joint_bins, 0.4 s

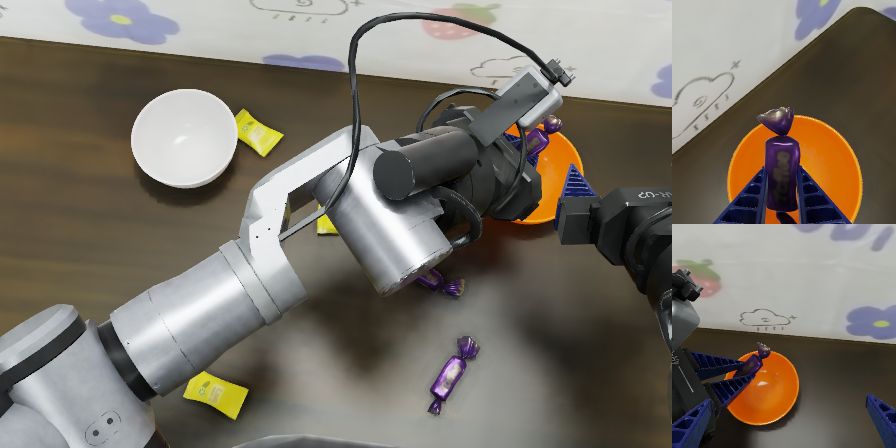R joints -12 -7 -6 -138 -14 88 -92, 442 -214 230, 80 13 -59, 15 -99 -1, 103. L joints -50 6 -39 -69 23 44 82, 510 -143 104, 56 -55 -62, -70 -71 0, 21. Camera 133 4 880, 33 4 -94, 12 -99 0

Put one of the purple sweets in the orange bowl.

128 128 128 128 128 128 128 255 117 129 106 155 136 101 114 0
